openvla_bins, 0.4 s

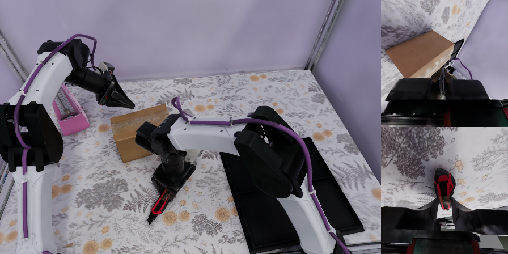R -66 191 752, 0 64 77, 83 42 -35, 35. L -183 -69 780, 75 32 57, 59 -72 -38, 0. Camera 718, -1 -64 -77

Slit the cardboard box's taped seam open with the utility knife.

128 126 126 130 128 128 0 128 129 130 128 128 128 0
